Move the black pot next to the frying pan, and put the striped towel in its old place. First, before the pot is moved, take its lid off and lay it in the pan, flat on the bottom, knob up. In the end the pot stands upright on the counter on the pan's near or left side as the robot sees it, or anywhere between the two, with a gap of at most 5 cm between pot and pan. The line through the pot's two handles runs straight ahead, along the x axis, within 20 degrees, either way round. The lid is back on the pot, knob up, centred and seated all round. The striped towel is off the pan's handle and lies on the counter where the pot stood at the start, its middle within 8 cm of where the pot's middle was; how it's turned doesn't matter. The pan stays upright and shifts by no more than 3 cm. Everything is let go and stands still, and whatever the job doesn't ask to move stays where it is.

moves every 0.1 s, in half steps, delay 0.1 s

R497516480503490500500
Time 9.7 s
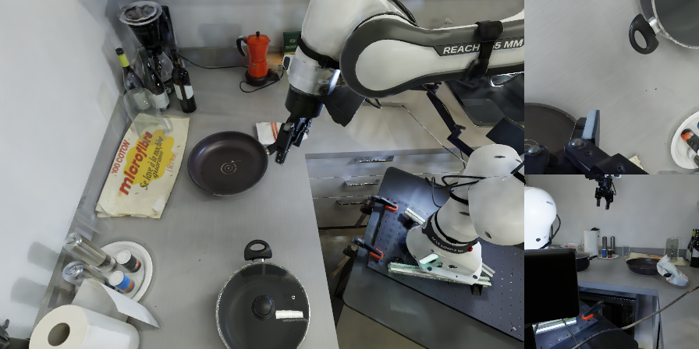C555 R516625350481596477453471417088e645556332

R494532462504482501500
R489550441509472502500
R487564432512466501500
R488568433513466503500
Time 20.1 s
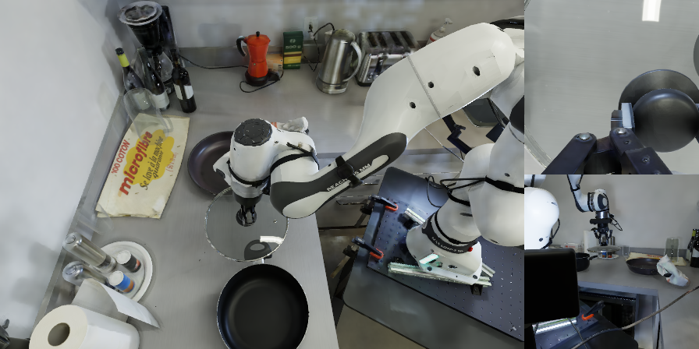C555 R490681343492600502512503401046e602563341

R463496565492518497490
R461496574494520498490
R465496559494516498490
R464498563494516498490
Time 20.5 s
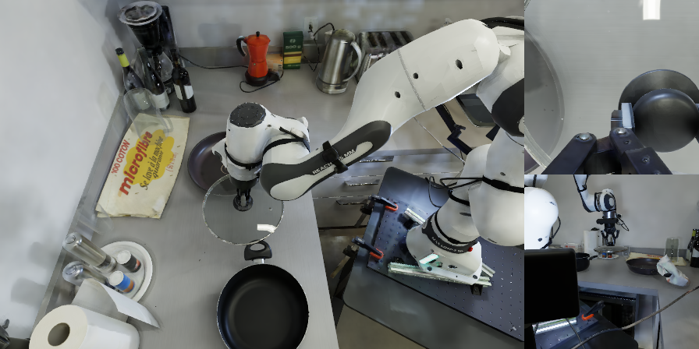C555 R487681355492600503503503400046e600565344

R463498565494518495490
R460498575494520495490
R462498562492518497490
R462498566492518497490
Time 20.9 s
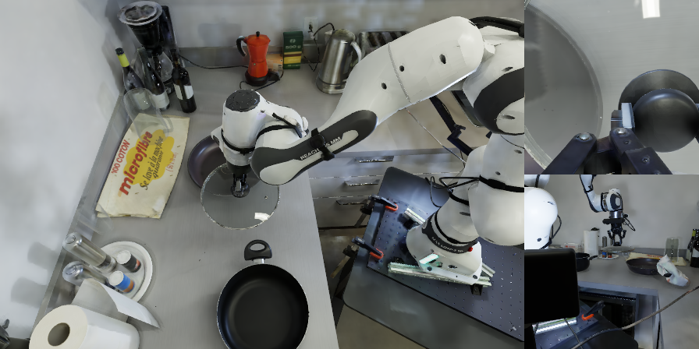C555 R484681367492600503495503400046e597567347

R460500568492520497490
R460498575492522497490
R462500562494518498490
R461500564494518498490
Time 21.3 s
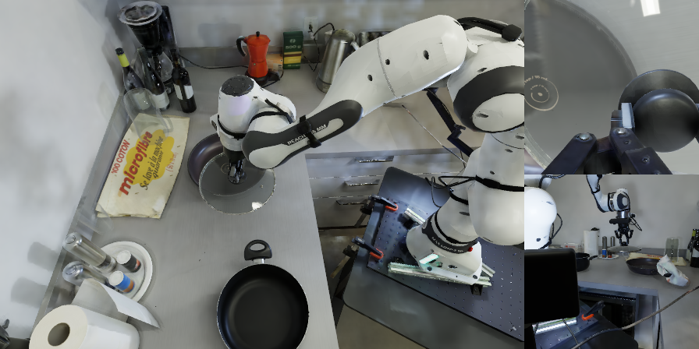C555 R481681379492600504485503401046e594569350

R460502568492518497490
R457502576492520497490
R461502564492518497490
R460502568494518498490
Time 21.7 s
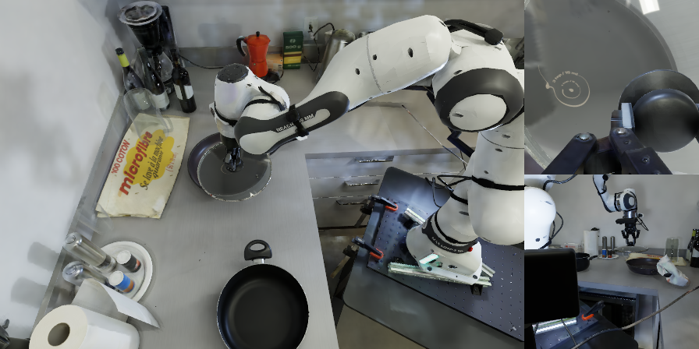C555 R479681390493600505477503403046e590573353

R459504570493520500490
R457502576493520500490
R462502562491518498490
R461516564492518497490
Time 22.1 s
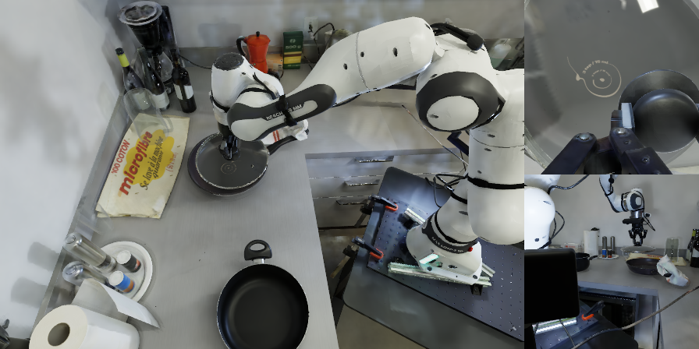C555 R476681402493600505468503405046e586577357

R460528565492518497490
R458538571493518500490
R462534556493514500490
R467554540493512500490
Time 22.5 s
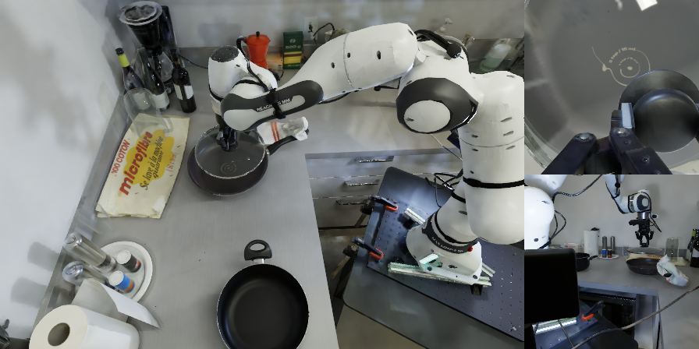C555 R473684413493600506460503409046e582583361

R472572524493508500490
R473588515493508500490
R474576511493506500490
R474580508496504502490
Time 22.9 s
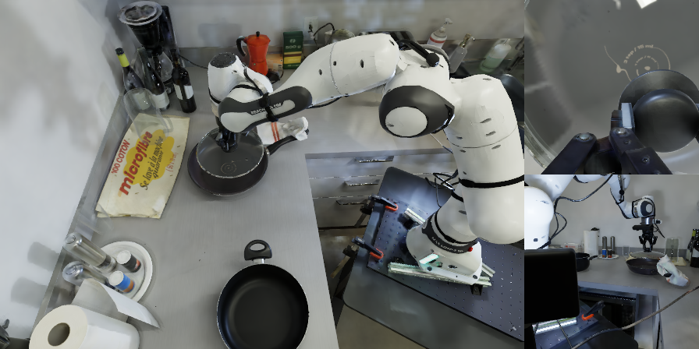C555 R472693418495600505456502410046e578590365

R474580505
R476580502
R478566499
R478558499
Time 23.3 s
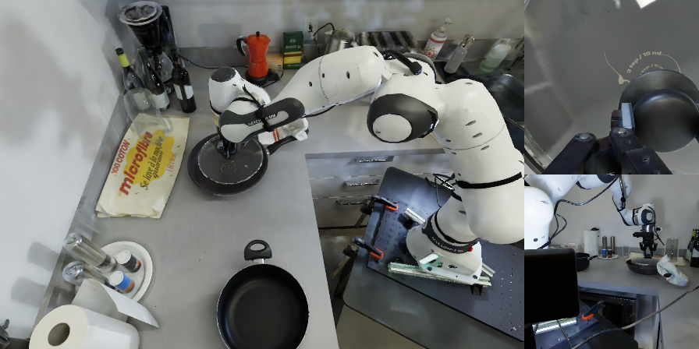C555 R471704419496600505455502411046e574595366

R480550500
R480544500
R481532498
R481530498
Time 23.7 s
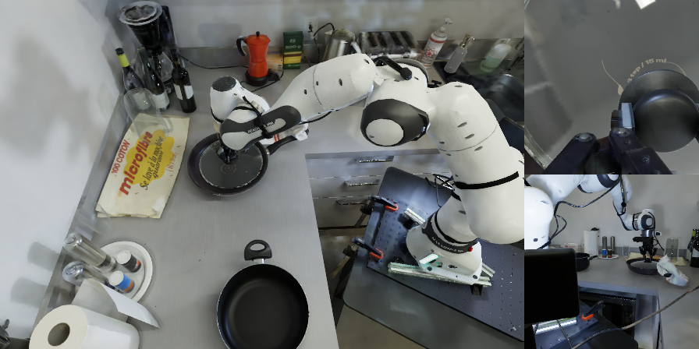C555 R471711419496600505455502411046e573599367

R481526498
R484526498
R484526498
R484526498
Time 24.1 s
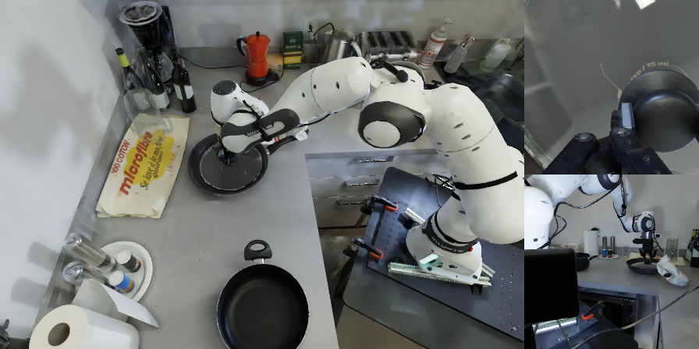C555 R471714419495600505455502411046e572600368

R484528498
R484526498
R484520498
R484514498
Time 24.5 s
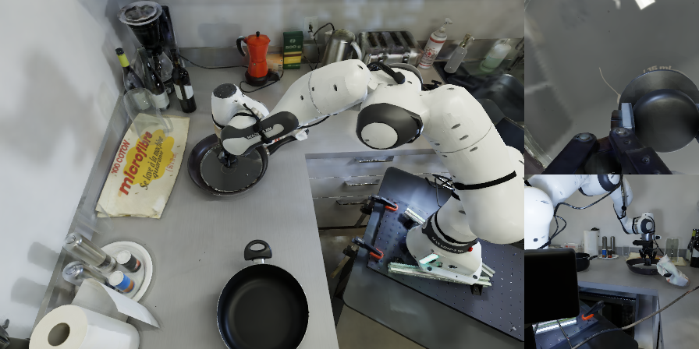C555 R471717419495600505455502411046e571602368

R484510498
R484508498
R486508499
R491508498
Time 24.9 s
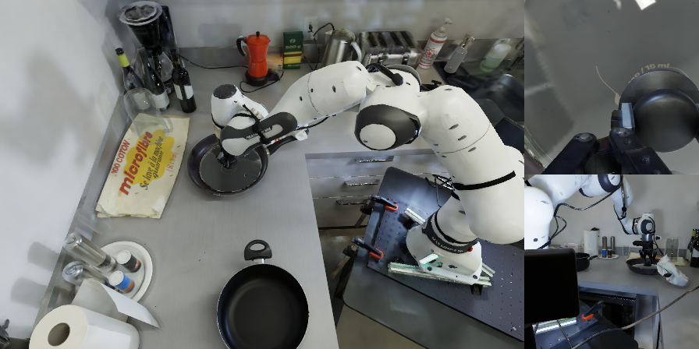C555 R470717419494600504454501411046e571603368

R494506498
hold
hold
hold
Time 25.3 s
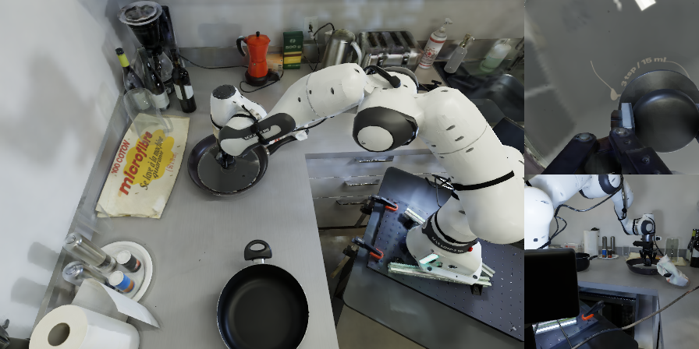C555 R468718419494600504454500411046e570604368

R504502498
R504502498
R504502498498498499515
R504502498498498499515
R504502498498498499515
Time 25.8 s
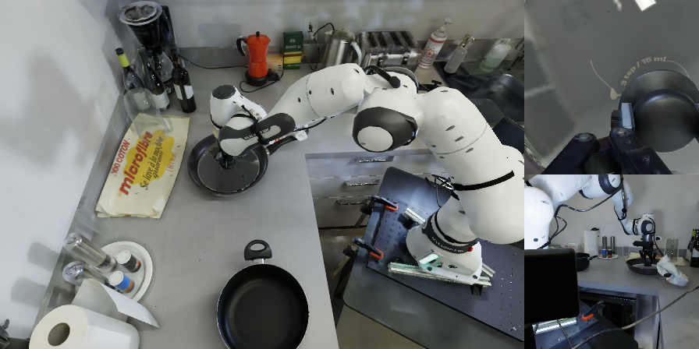C555 R468718419493600504454500411050e570604368

R506502499498500499508
R507506498
R508506496
R508506496
R507504498
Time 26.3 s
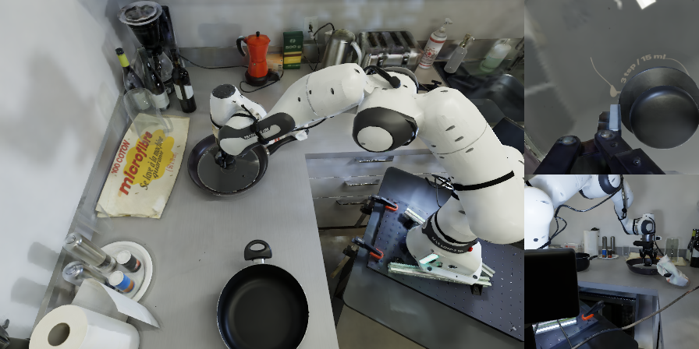C555 R468718419493600504454500411061e570604368

R506504499
R506502499
hold
R503472500
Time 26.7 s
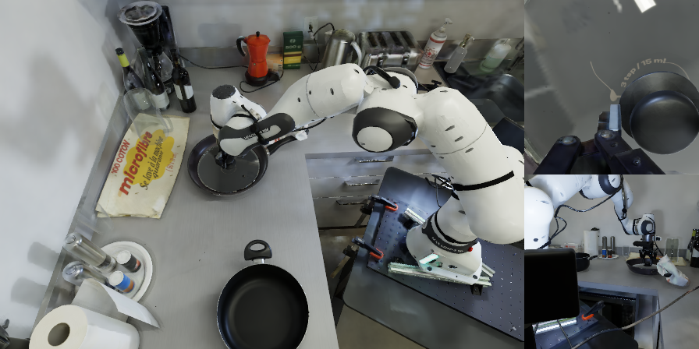C555 R468718419494600503454500411061e570604368

R502442501
R505398491
R508360483
R525352451
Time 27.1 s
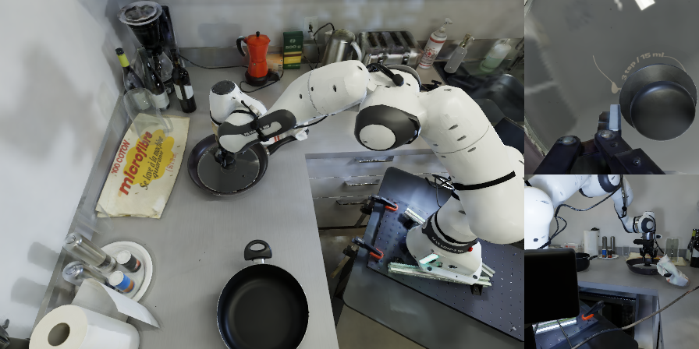C555 R468712419494600503454500411061e572601367

R542360419500502497500
R558404395
R567442387498506496500
R568470391498508496500
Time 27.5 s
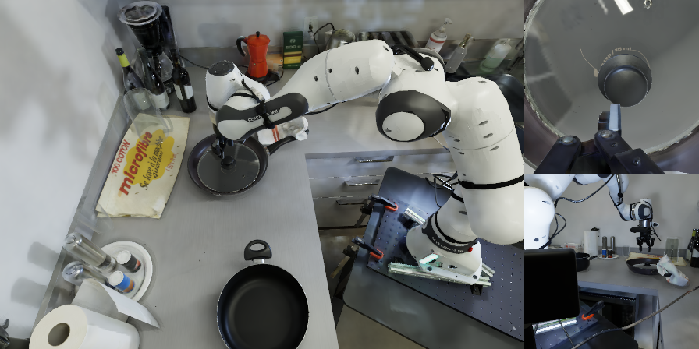C555 R470694410494600503455499411061e577589363

R557486423501508498500
R550490428502506501500
R548492428503506502500
R548492418503508502500
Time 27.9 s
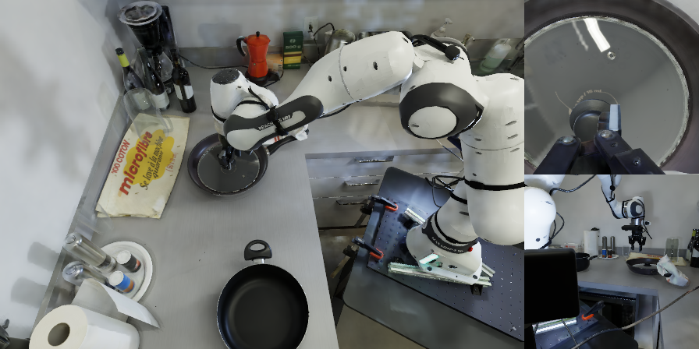C555 R478693398497600500454499411061e582581357

R537490432505506504500
R538488428505506504500
R539486426506506505500
R542488419506506505500
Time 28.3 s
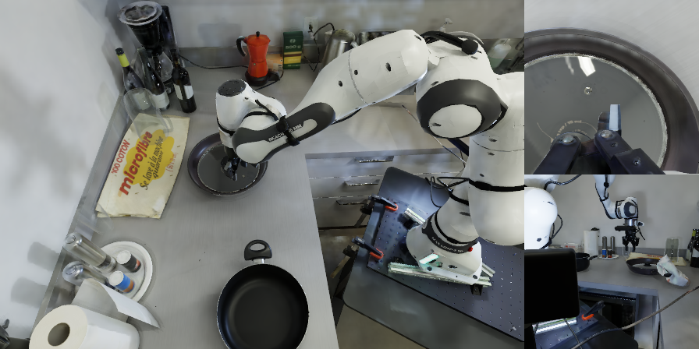C555 R483694387499600500453499412061e586576353

R534486436506506505500
R537486432506506505500
R538486431506506505500
R543488422506506505500
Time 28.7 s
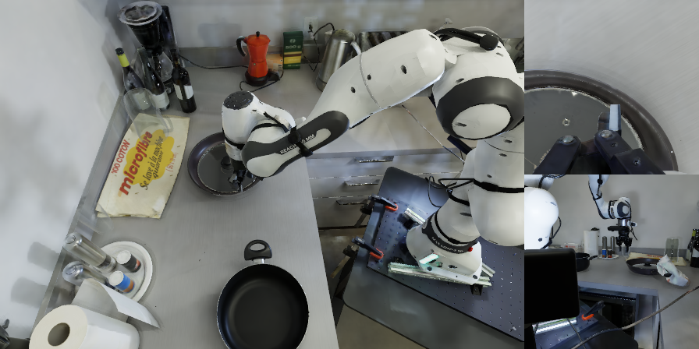C555 R488694376500600499452499413061e590572349

R532486439508504506500
R533486434508504506500
R534486433508504506500
R538486424506504505500
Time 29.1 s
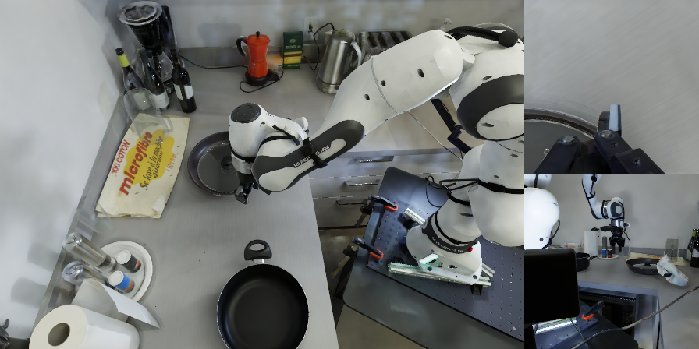C555 R493695365500600498450499413061e594569345

R531486440508504506500
R532484436508504506500
R533486434508504506500
R536486424508504506500
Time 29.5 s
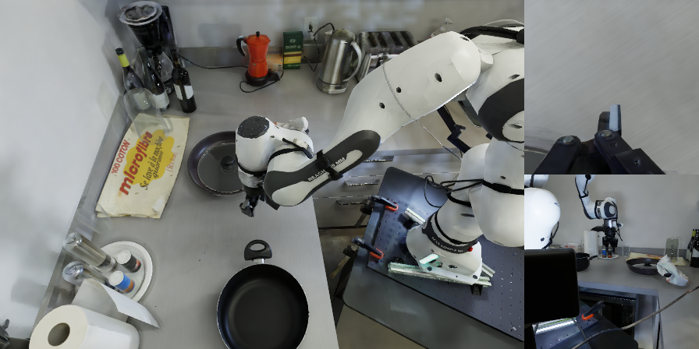C555 R499695354501600498449499414061e598566342

R528486441507504508500
R529486436507504508500
R530486435507504508500
R534486426507504508500
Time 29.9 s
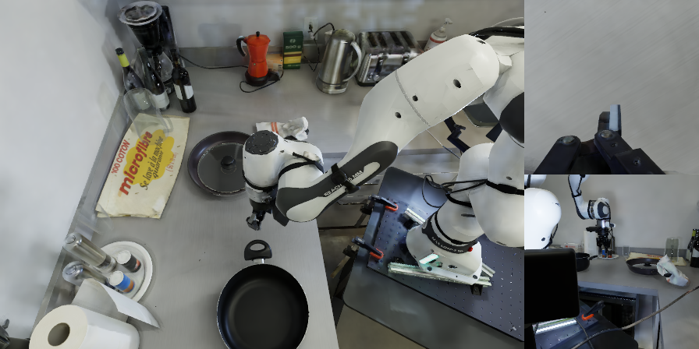C555 R504696344502600498448499414061e601564339

R525486441507504508500
R528484438507504508500
R529484436507504508500
R532486426507504508500
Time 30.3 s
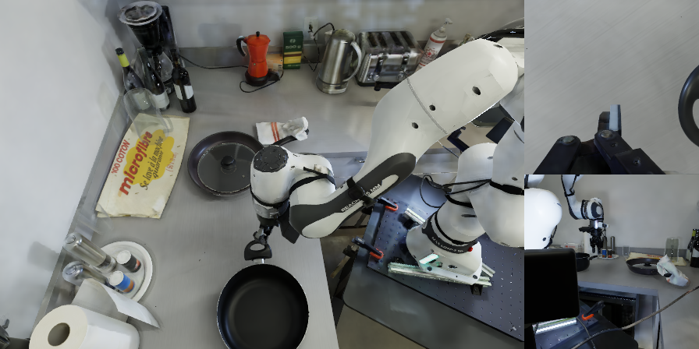C555 R509696333503600498447500415061e604562337

R523486440507502508500
R523486440507502508500
R521486446505504509500
R519486446505504509500
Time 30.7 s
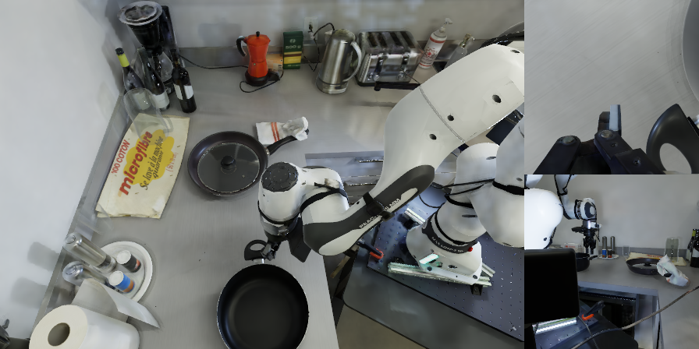C555 R514696323504600498447500415061e607561335

R518486451505504509500
R513486457505502509500
R505484474505502509500
R501484478505502509500
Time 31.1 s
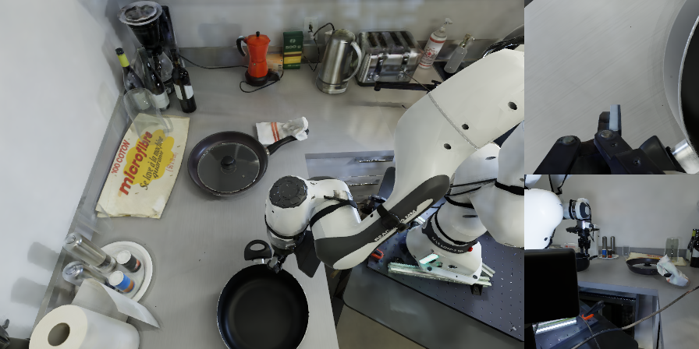C555 R518696315504600498446501416061e609560333

R499484482505502509500
R499486482505502509500
R500486480505502509500
R500486480505502509500
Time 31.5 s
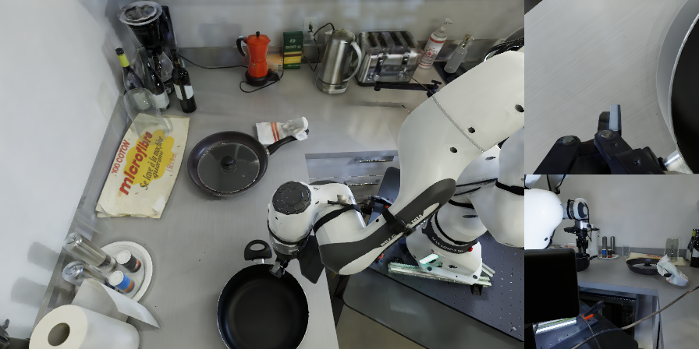C555 R520697312505600498446501416061e610560332

R499486482504502511500
R498484483504502511500
R494484488504502511500
R493484492505502509500
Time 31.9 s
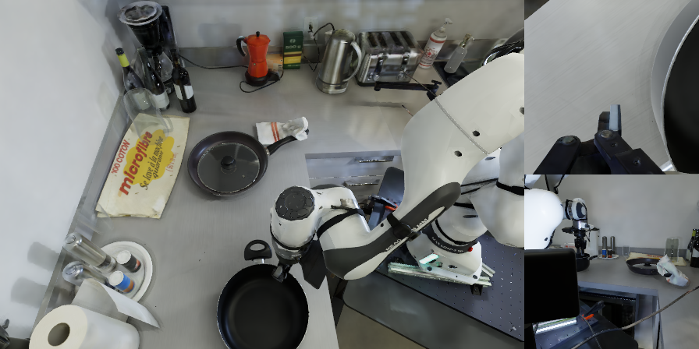C555 R521697310504600498446501416061e610560332

R491484495505502509500
R491484495505502509500
R491484498505502509500
R491484498505502509500
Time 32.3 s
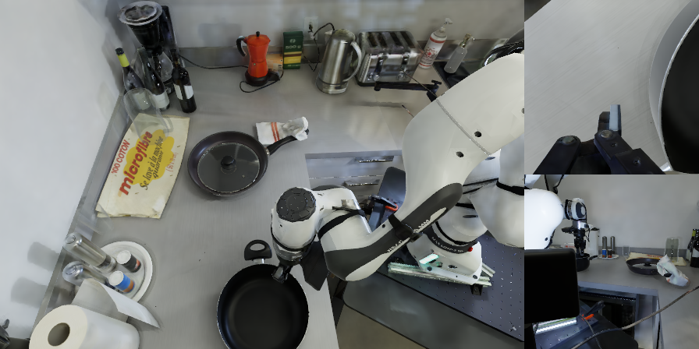C555 R521697309504600498445501416061e611560332

R492486497504502508500
R496490499
R497496500
hold
